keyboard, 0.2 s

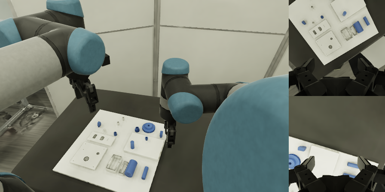R 87 555 498, 0 100 0, -1 0 -100, 85. L -186 392 491, -1 100 -1, 63 0 -78, 85. Camera 700, 0 60 80, 100 0 0

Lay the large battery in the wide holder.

R> a37 f22 s9 e5
